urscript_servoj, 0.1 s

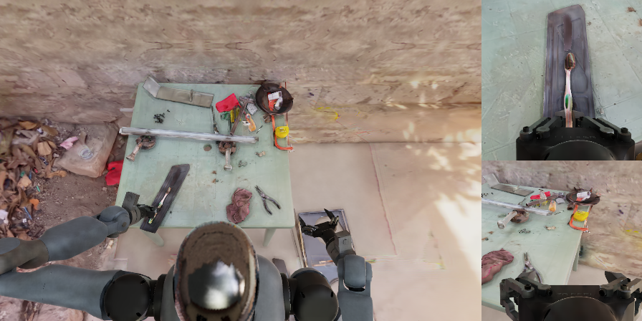R joints -116 72 70 136 25 -29 -31, 305 -328 189, 79 22 -57, 27 -96 1, 103. L joints 147 10 -70 -111 -88 15 -9, 378 316 20, 41 -25 -88, -37 -92 10, 12. Camera -24 -28 1287, 45 -2 -89, -1 -100 2
servoj([-2.0317, 1.2510, 1.2193, 2.3740, 0.4313, -0.5079, -0.5375]) # right
rq_move(0) # right
servoj([2.5650, 0.1705, -1.2133, -1.9286, -1.5295, 0.2571, -0.1541]) # left
rq_move(226) # left

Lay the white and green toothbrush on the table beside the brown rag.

servoj([2.5032, 0.0993, -1.2372, -1.9796, -1.5037, 0.3562, -0.1387]) # left
rq_move(255) # left
